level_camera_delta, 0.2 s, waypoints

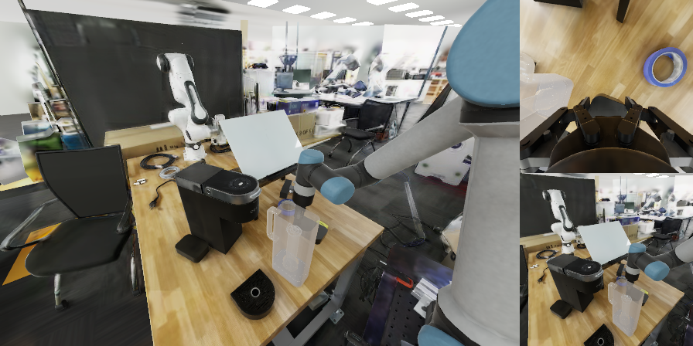R 146 531 529, -5 100 2, 34 0 94, 70. Camera 620, -1 50 87, 100 1 0

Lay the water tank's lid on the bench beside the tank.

R501552499500500500460
